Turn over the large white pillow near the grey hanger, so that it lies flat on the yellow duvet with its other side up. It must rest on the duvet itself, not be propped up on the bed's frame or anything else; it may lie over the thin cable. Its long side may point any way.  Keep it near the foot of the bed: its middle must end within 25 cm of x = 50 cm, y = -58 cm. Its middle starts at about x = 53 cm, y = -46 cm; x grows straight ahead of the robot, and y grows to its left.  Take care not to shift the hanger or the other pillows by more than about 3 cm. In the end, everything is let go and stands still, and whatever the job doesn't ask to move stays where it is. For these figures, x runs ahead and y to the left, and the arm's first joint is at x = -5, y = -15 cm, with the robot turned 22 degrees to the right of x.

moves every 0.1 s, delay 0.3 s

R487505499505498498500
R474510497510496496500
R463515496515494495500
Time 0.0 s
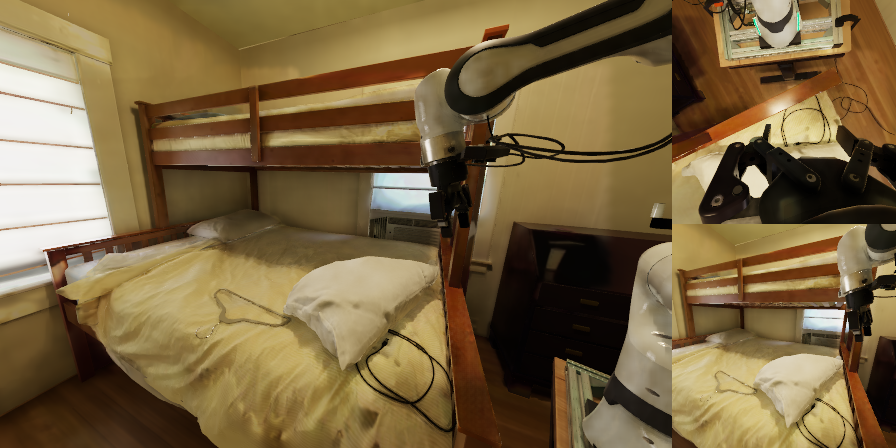C512 R571530369524596488423511438088e649453306

R456519496518494493500
R459518498517494494500
R458518500517495494500
R457518502517495495500
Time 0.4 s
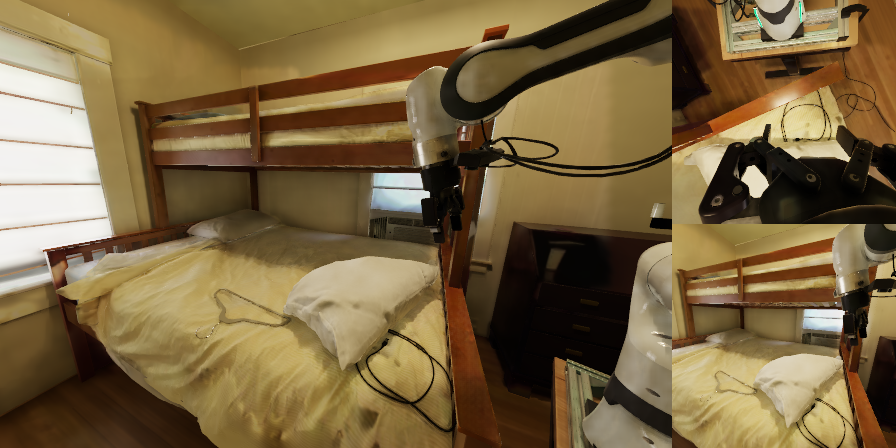C512 R564533368527596497426519435088e646453306

R455518502517495495500
R454520500517495495500
R452521500516495495500
R451523499516495495500
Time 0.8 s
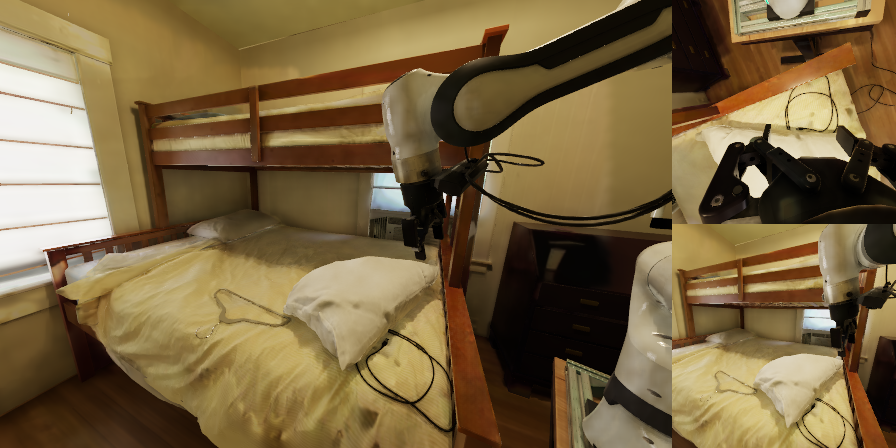C512 R554539366533593515432534435088e639452309

R450525499516495495500
R450527499516495495500
R450528498516495496500
R452529498516495495500
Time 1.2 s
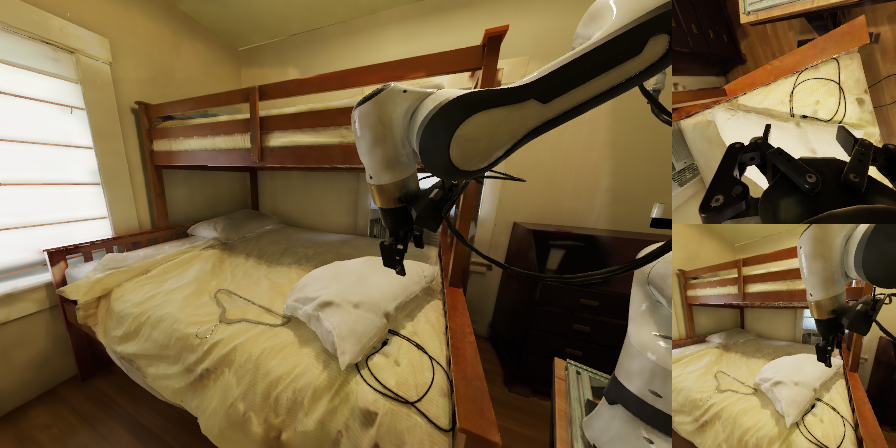C512 R542546364537587533439549438088e629452315

R454529498516495494500
R455528498516496494500
R456530498516496494500
R456531498516496494500
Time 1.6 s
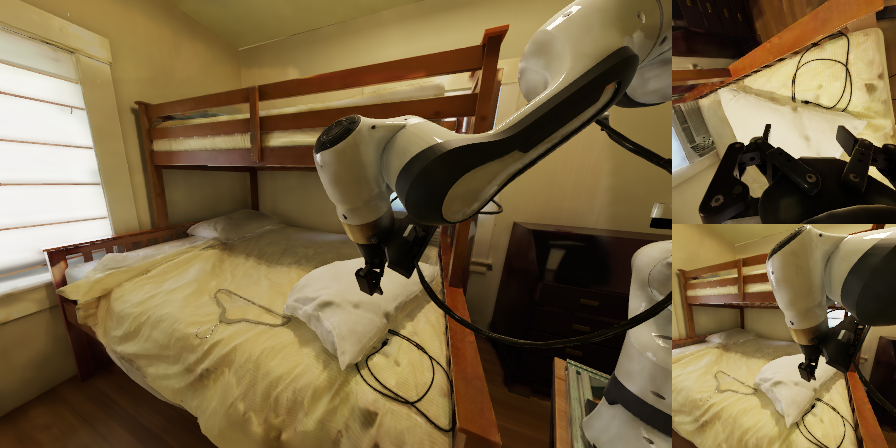C512 R530555363537578550446562443088e614455325

R459531498516496495500
R460532498517496495500
R461533500518496495500
R465530500517497495500
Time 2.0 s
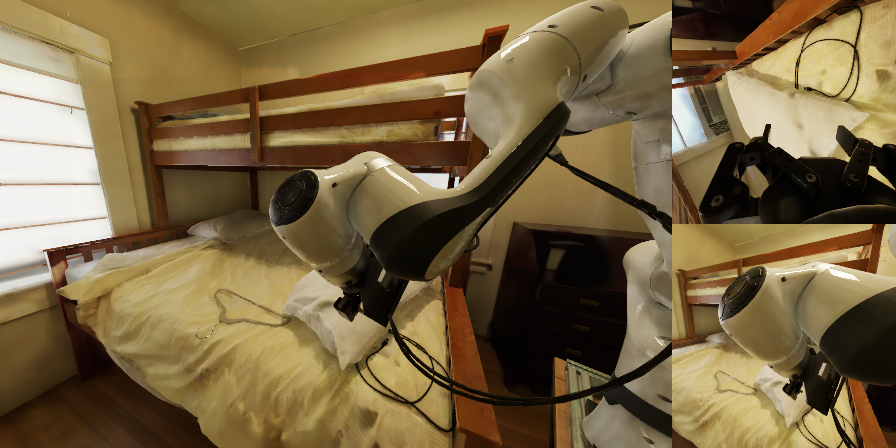C512 R519565362537567564454574450088e598463332

R466532501518496495500
R467534502520496494500
R472528502517496495500
R475528502517496495500
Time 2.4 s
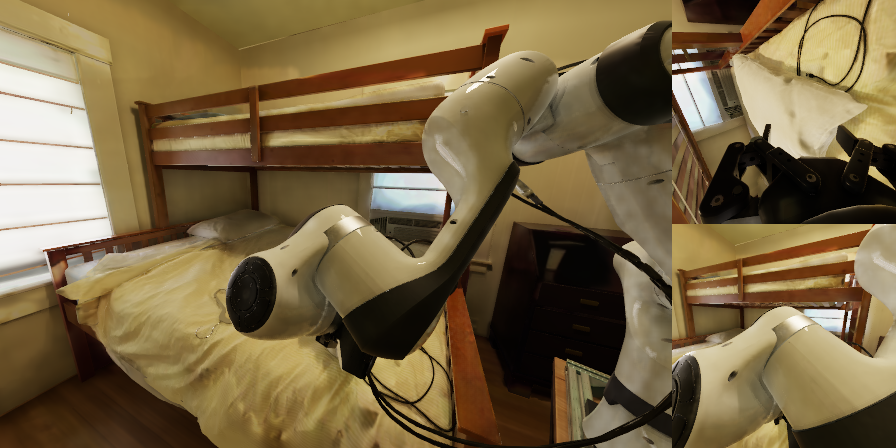C512 R510575361536554576461583460088e583474334

R478525503517496496500
R481521504517497497500
R484515503513498498500
R487512502512498498500
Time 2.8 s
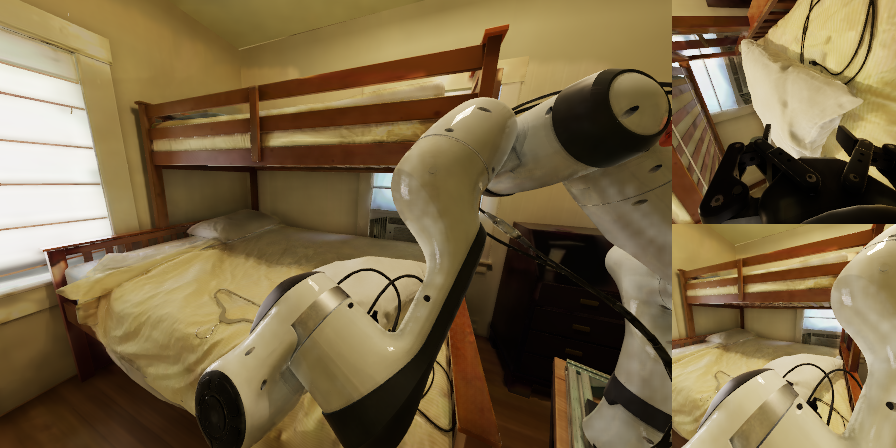C512 R504585362534538586469591472088e571487331

R489508503511498498500
R491506503511498499500
R492505503510498499500
R492504502509498499500
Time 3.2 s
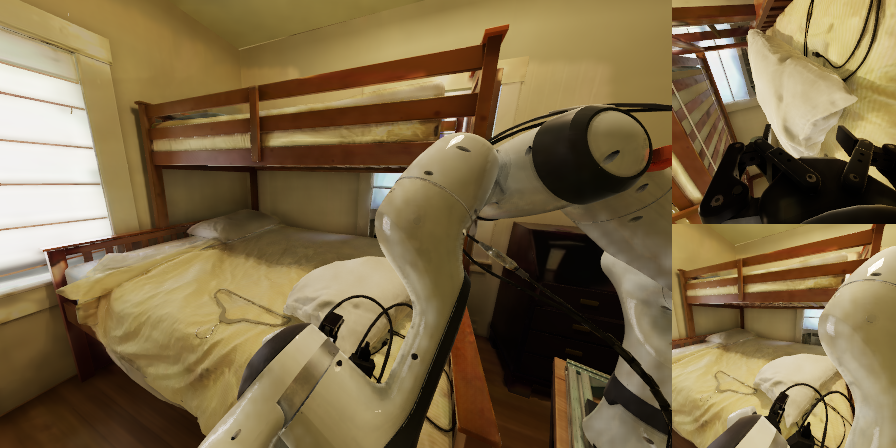C512 R501592362532527591473595481088e565497327

R492504502509498499500
R492503502508498500500
R493503502508499500500
R494500501506499500500
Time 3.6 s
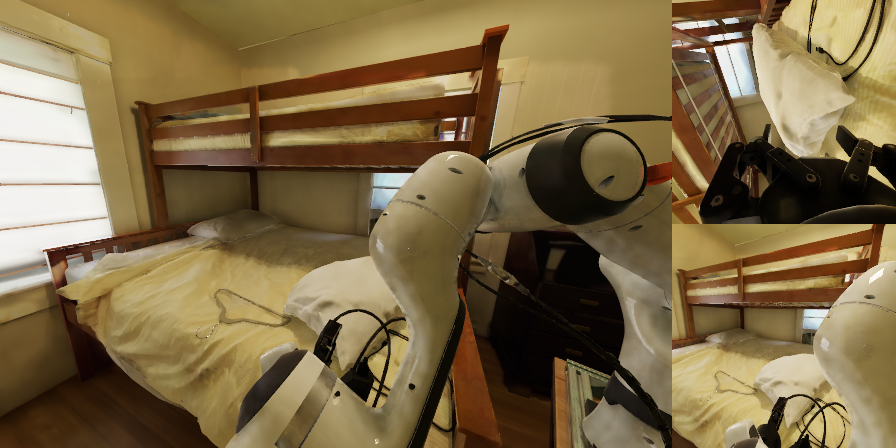C512 R501596363530520593476596487088e562502325

R494498501505500501500
R494495500504500501500
R494494500504500501500
R494494500504500501500
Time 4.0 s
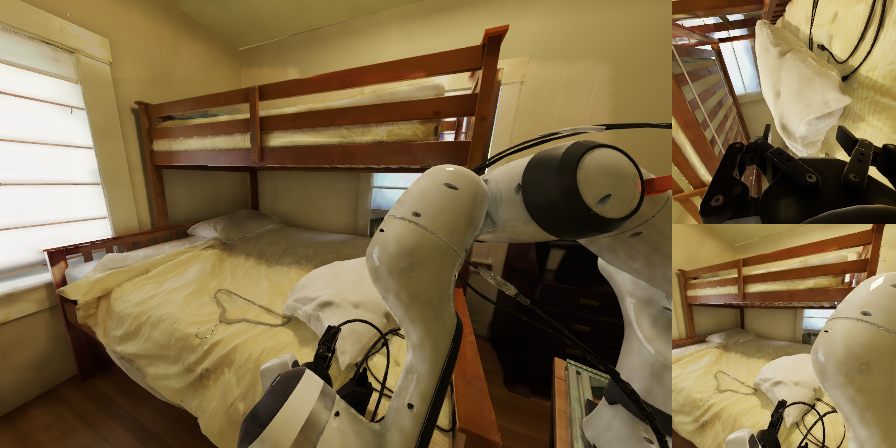C512 R500598363529516594478597491088e561505324

R494494500504500501500
R495496500503499501500
R497498500
hold
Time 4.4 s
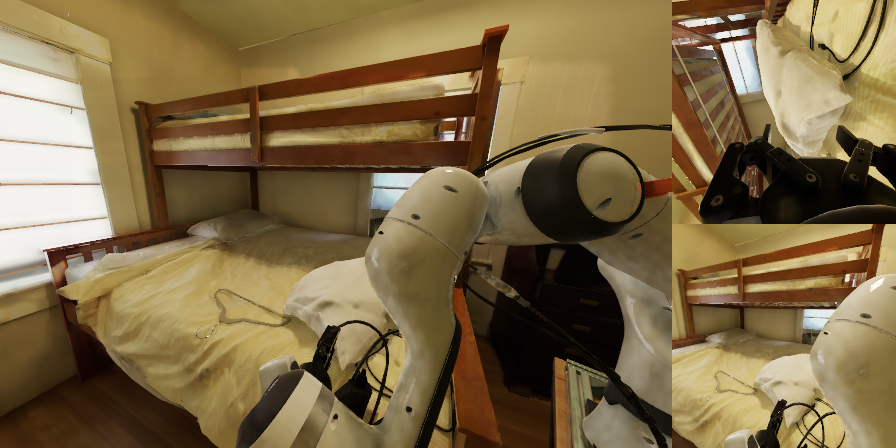C512 R500597363529514595477597492088e561506323

hold
hold
hold
hold
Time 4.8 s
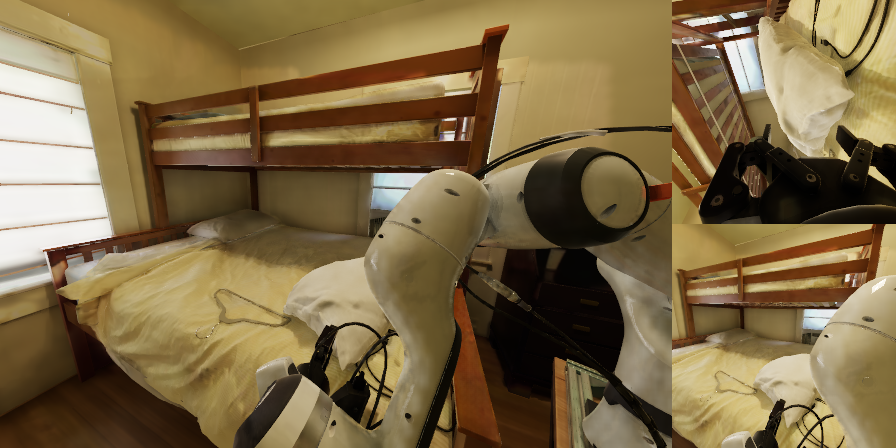C512 R499597363528512595477597495088e560507322

hold
R502513508500501500500
R503526515
R502526515
R503530520499502500500
R503528522498502501500
R502526524497502501500
R501520519496501501500
R501515517496500501500
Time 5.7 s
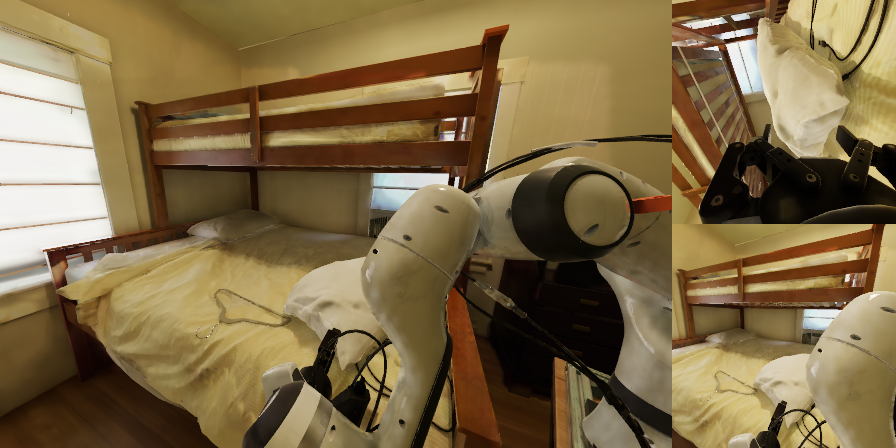C512 R501603368530509595477597498088e559511323

R501512515497500501500
R502510515497500501500
R503510514497500501500
R503510513497499501500
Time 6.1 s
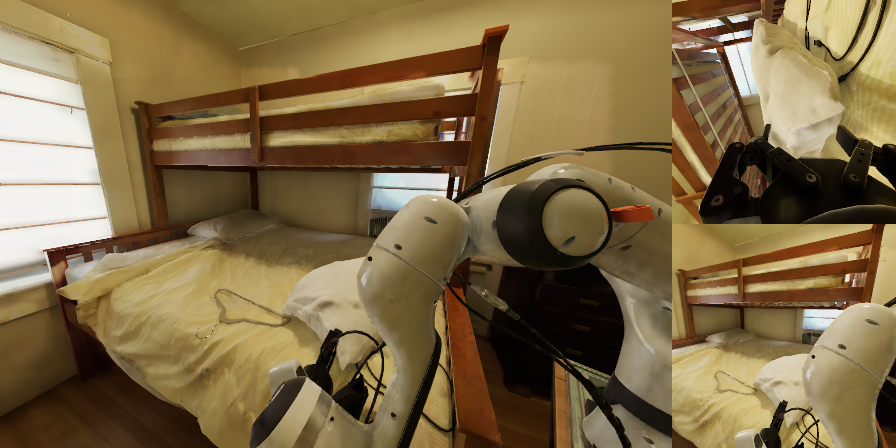C512 R502607373531510595477597497088e559514325

R503509512497499501500
R504509511497499501500
R505509511497499500500
R504508510497499500500
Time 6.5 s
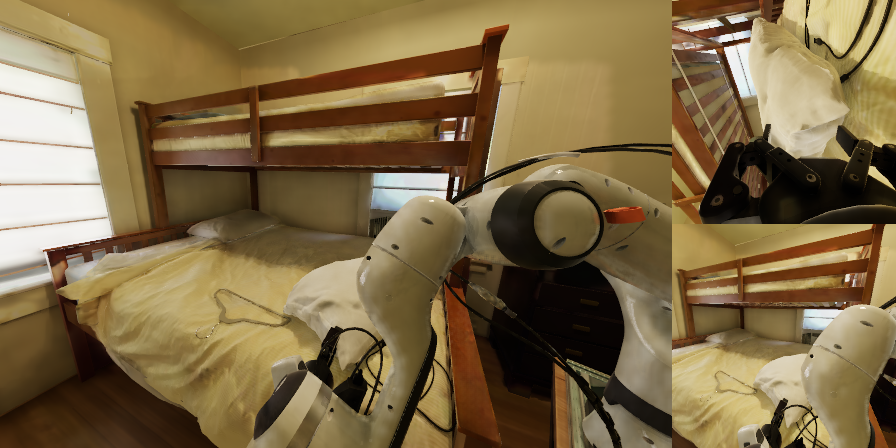C512 R502608377532510594477597498088e559514327

R504508507497499500500
R503507505497498500500
R503507503497498500500
R502506503497498501500
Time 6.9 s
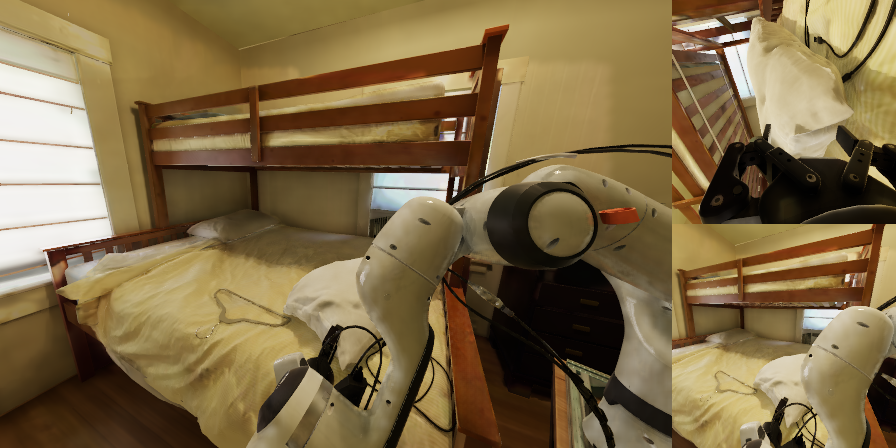C512 R502608379532510594477597498088e559514328

R503506503497499501500
R503504503497499501500
R502501502
R501498500
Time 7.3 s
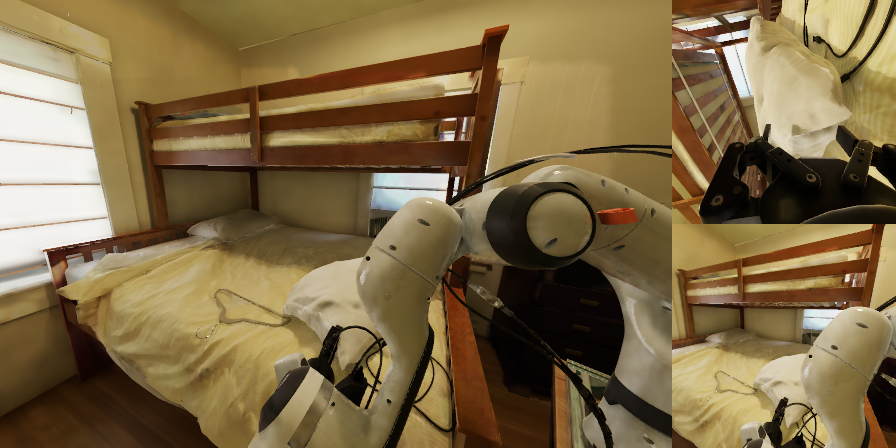C512 R503610380532510594477597497088e559514328

R501496499
R500496498
R500497498
hold
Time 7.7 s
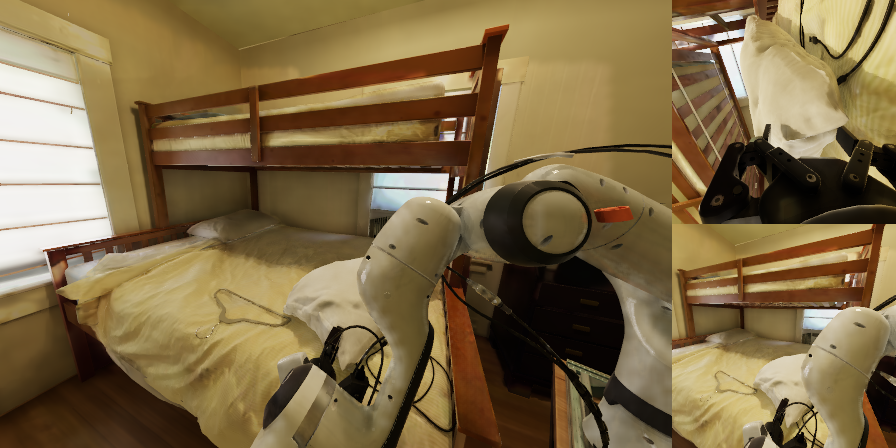C512 R503611381531512594476597495088e559514329

hold
R501502500
R501502501
hold
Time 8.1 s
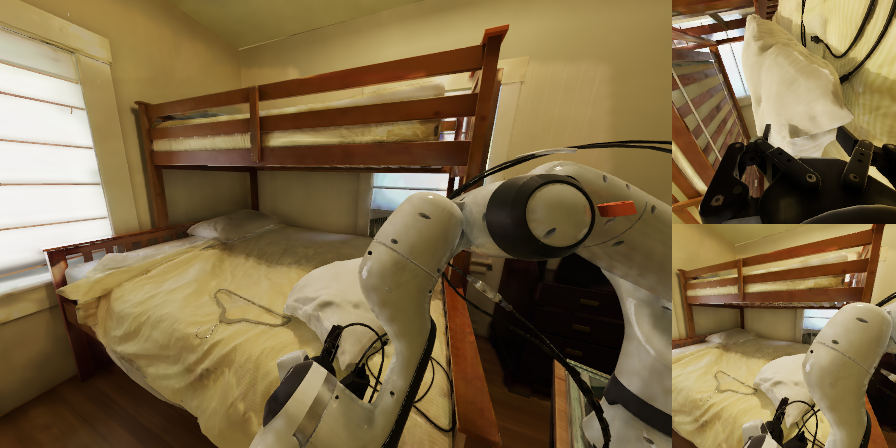C512 R503610380530513594476597495088e559512329

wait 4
R499501499500500499460
R499501499500500499460
R499501499500500499460
R499501499500500499460
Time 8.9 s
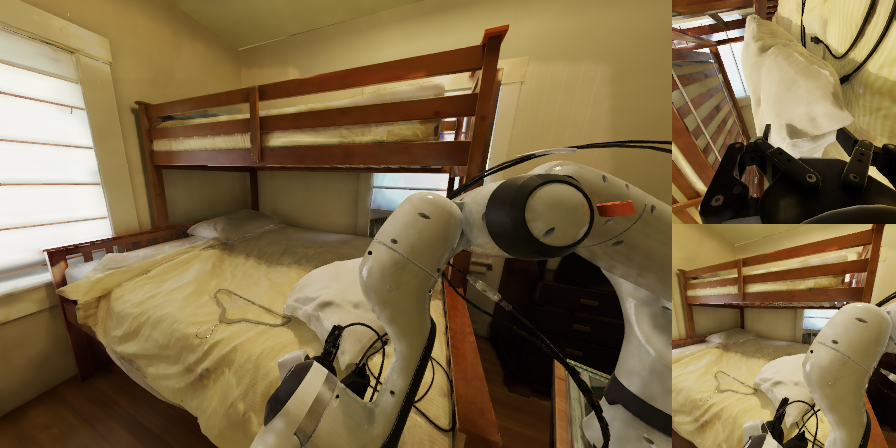C512 R503610381531513594476597495087e559512329

R499501499500500499460
R500502501500500499460
R500502502500501499460
R500502502500501499460
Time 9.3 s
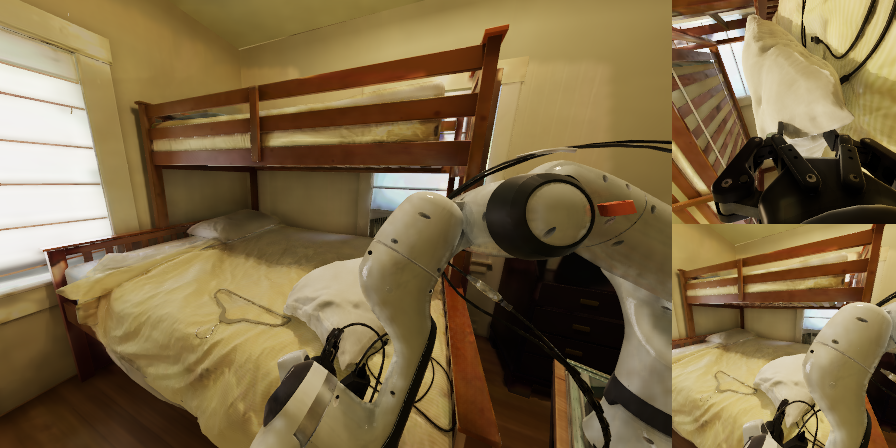C512 R503610380530513594476597495055e559512329

R500502502500501499460
R500502502500501499460
R500502502
R500502502
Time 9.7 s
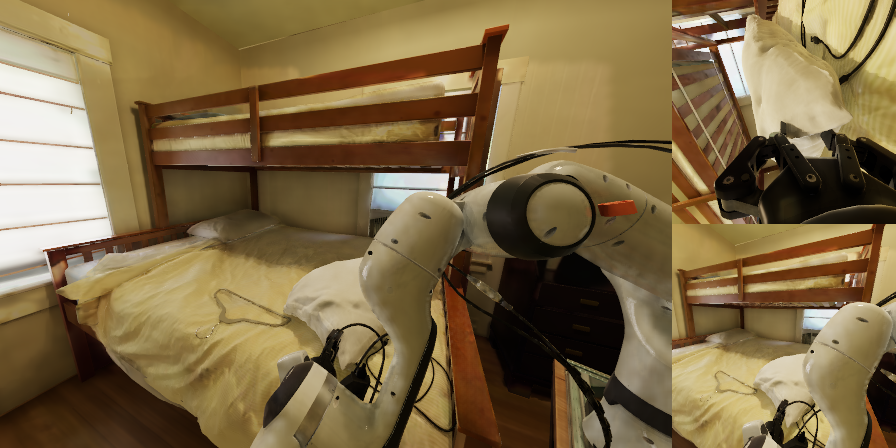C512 R503610380530513594476597495051e559512329

R500502501
R500502501
R499490504496500499490
R498478507493500498490
R498461512490500495490
R499447516487499494490
R502433519484499491490
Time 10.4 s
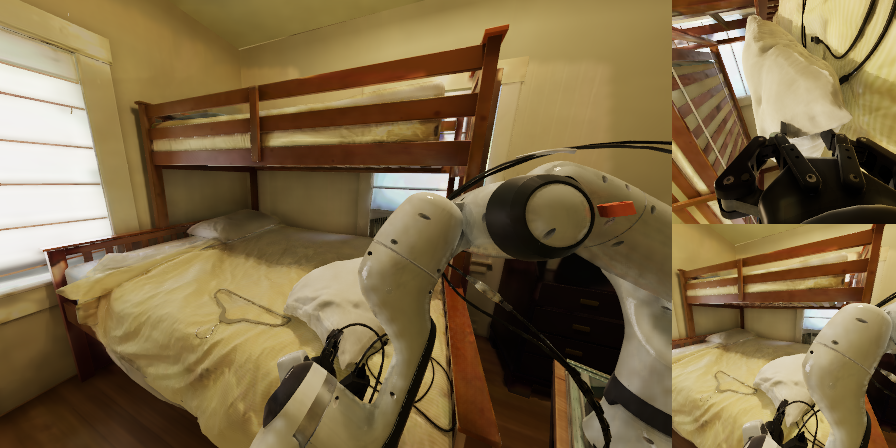C512 R503609380531512594477597495051e560511330

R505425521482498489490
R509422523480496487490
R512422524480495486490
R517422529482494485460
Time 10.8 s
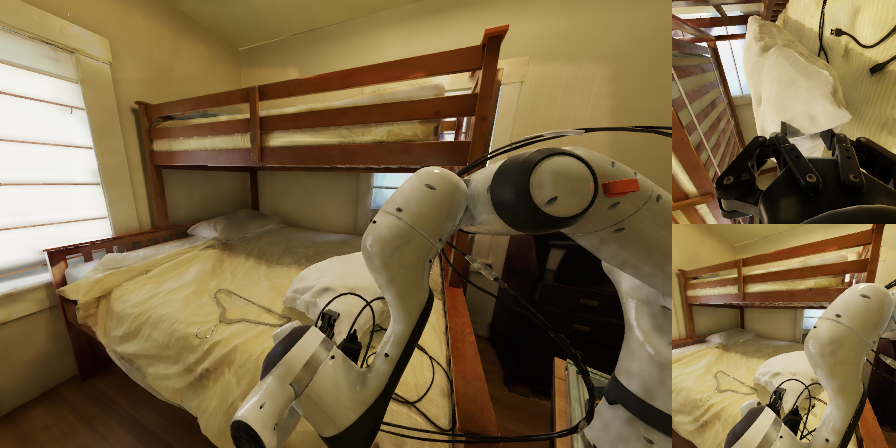C512 R500597386532518593483598487050e563503333

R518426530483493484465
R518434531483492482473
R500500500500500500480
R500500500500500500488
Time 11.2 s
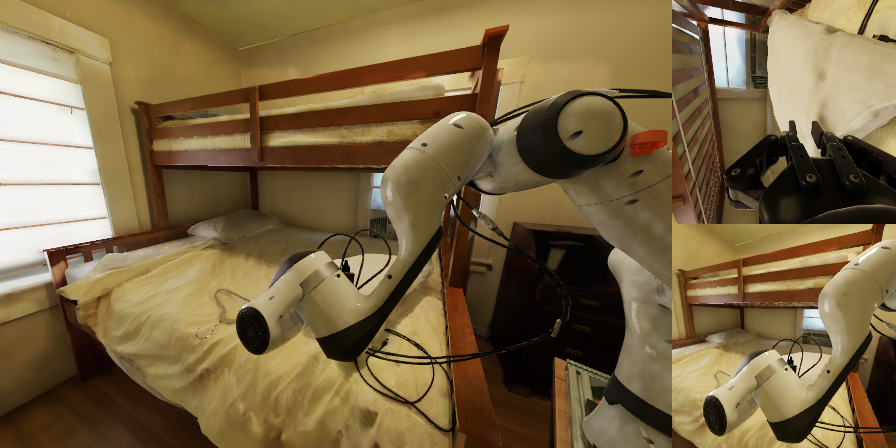C512 R500576397533531589497595468023e573486338

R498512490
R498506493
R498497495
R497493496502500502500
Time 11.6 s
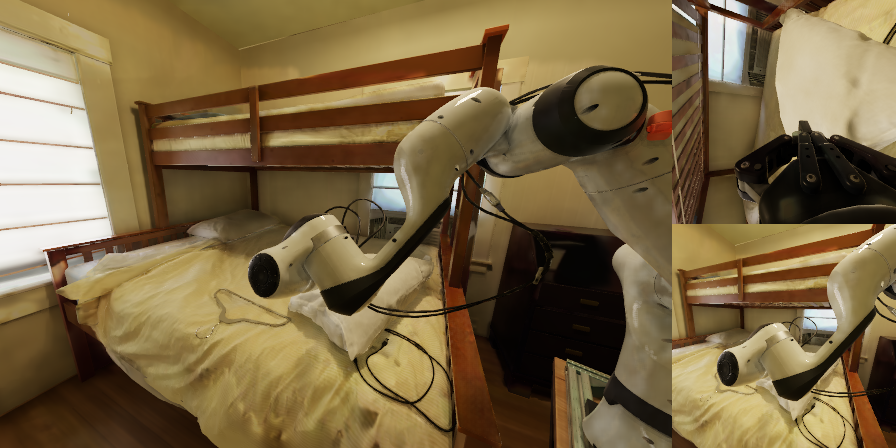C512 R501568403534535587505592461000e579479340

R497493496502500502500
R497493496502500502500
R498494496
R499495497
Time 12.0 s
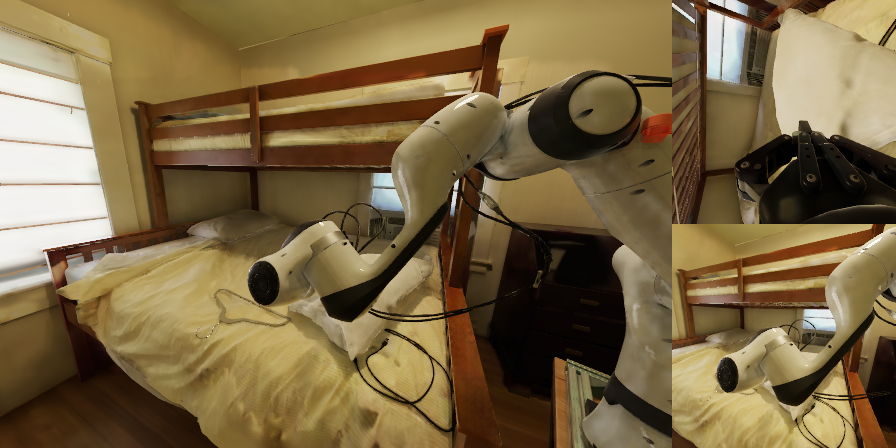C512 R501570403534535587506592460000e578481340

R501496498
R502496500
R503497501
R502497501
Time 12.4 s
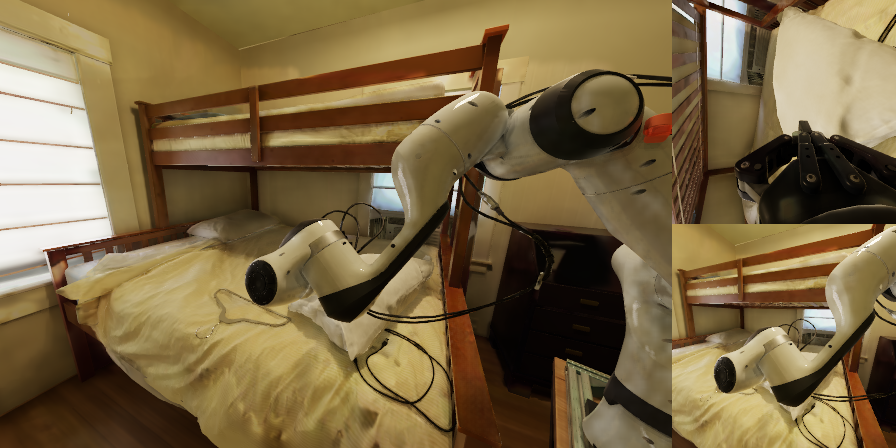C512 R500569402533535588505592461000e578481340

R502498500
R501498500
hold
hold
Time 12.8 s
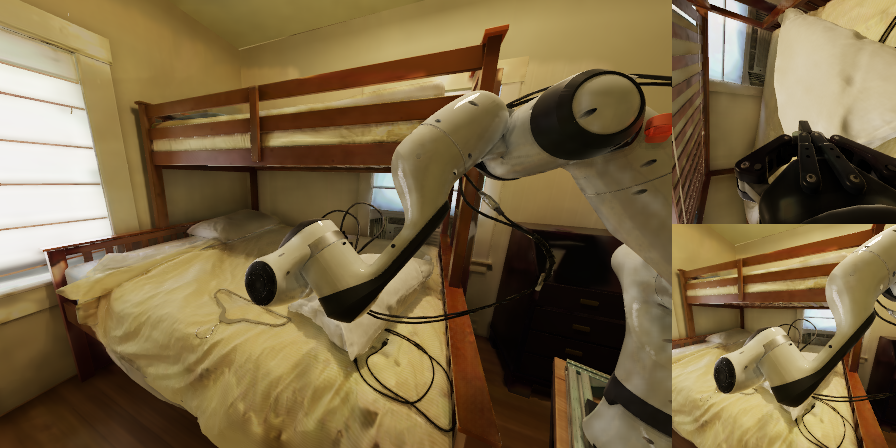C512 R500569402533535588504592462000e578481340

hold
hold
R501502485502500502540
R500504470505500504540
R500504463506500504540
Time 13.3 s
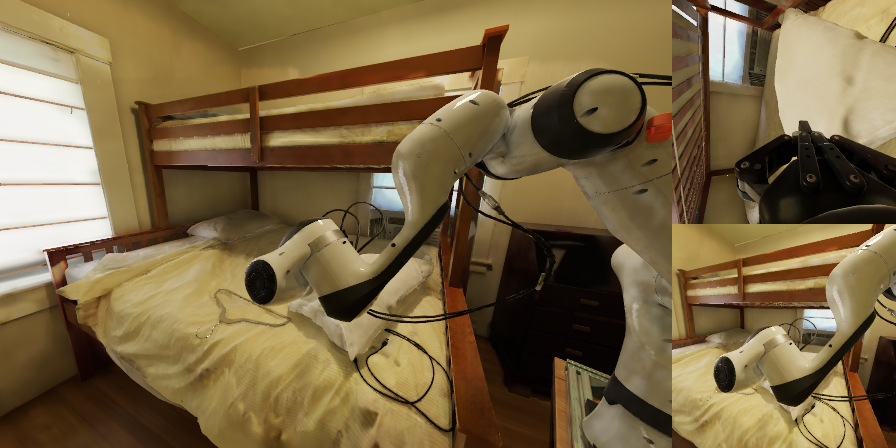C512 R500568402533535588504592462000e578480339

R500510456506500505540
R501515455506500506540
R502520456506501507540
R503528458507502507540
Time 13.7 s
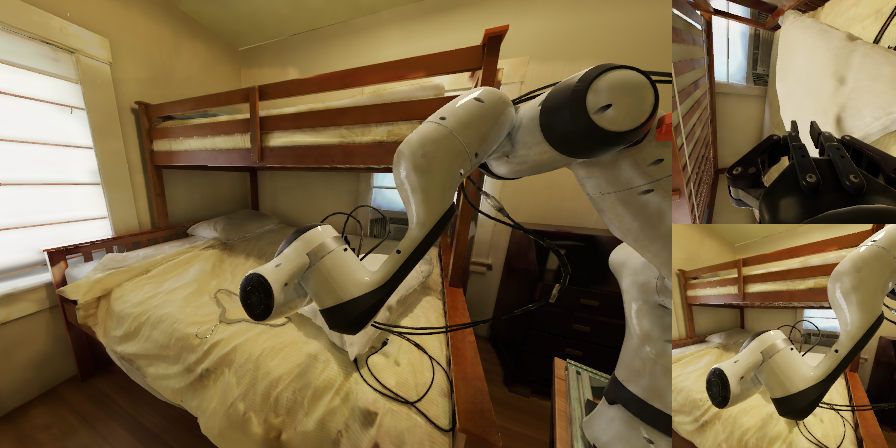C512 R500568395532531590502594467027e577480336

R504534459507502508538
R504538461507502508528
R504543465508502508519
R504545470508503508510
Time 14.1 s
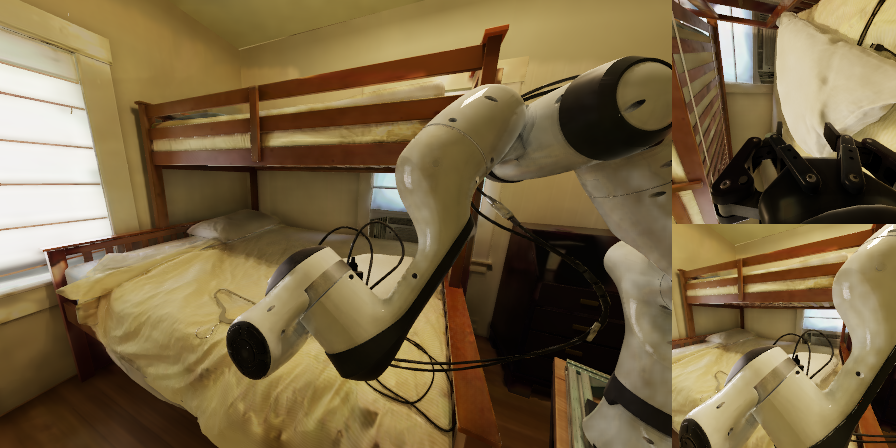C512 R500571381528526592495597475065e574482331

R503545476508503508500
R500536484506503506500
R498532491505503506500
R496529497505502506500
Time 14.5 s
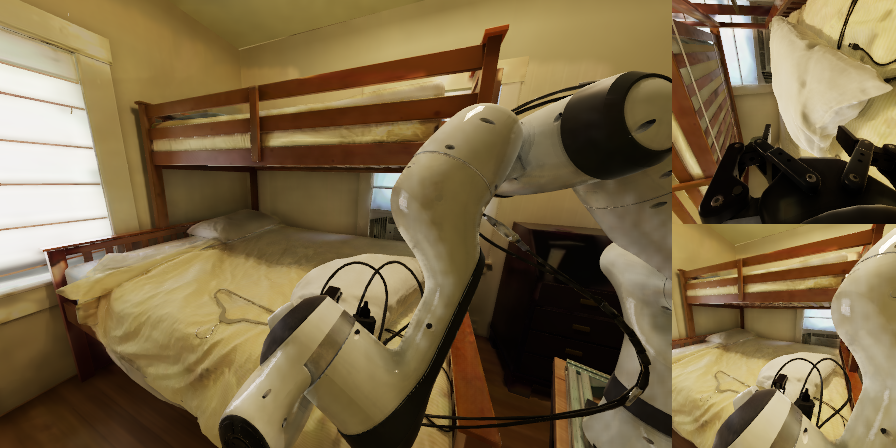C512 R502582370526520595487598483088e570488326

R495527499504502505500
R495525500504502504500
R495523499504502503500
R495520498503501503500
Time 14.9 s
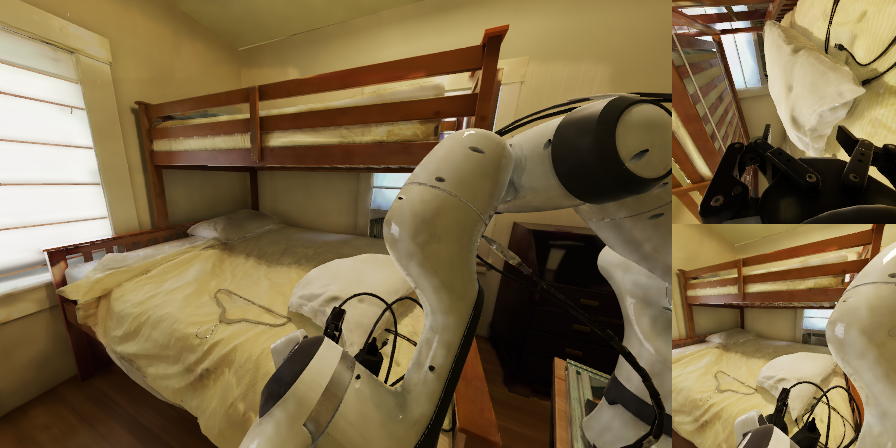C512 R504590367526516595481598489088e566494324

R495519498503501503500
R495518498503501502500
R496517499503501502500
R496517499502501502500
